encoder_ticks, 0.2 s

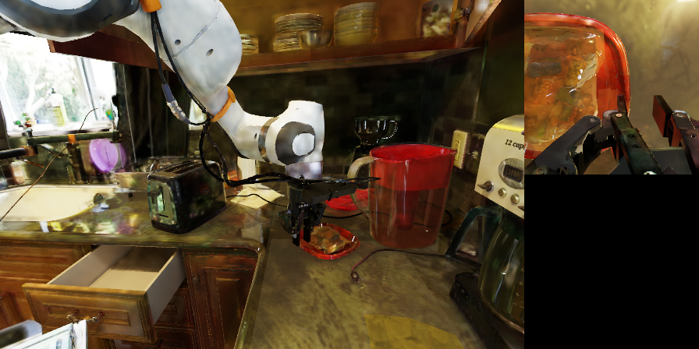R joints -19 24 25 -112 -12 134 -75, 605 53 247, -3 2 -100, -100 5 3, 28. Camera 214 -393 606, 51 81 -29, 83 -55 -6
1832,2316,2332,769,1909,3568,1195,28

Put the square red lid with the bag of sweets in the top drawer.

1841,2333,2321,766,1880,3606,1208,28
